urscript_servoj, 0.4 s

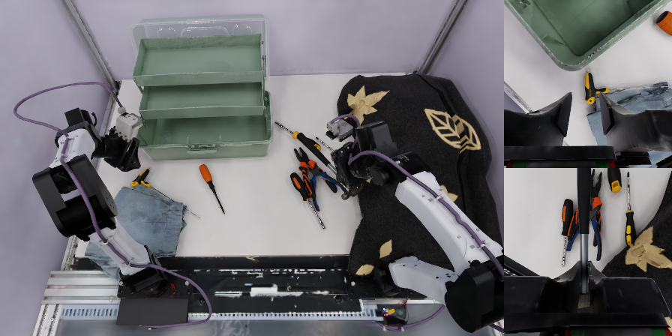R joints 19 64 51 -41 -9 -12, 254 -194 162, 51 35 -78, 57 -82 0, 12. L joints 27 100 71 -43 31 57, 352 413 95, 46 -35 -81, -58 -82 2, 43. Camera -175 10 948, 50 4 -86, 1 -100 -4
servoj([0.3245, 1.1163, 0.8959, -0.7069, -0.1607, -0.2092]) # right
rq_move(219) # right
servoj([0.4672, 1.7512, 1.2356, -0.7555, 0.5398, 0.9975]) # left
rq_move(126) # left

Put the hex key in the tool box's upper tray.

servoj([0.3278, 1.0656, 0.9167, -0.6596, -0.1833, -0.1964]) # right
rq_move(255) # right
servoj([0.4672, 1.7512, 1.2356, -0.7555, 0.5396, 0.9988]) # left
rq_move(122) # left
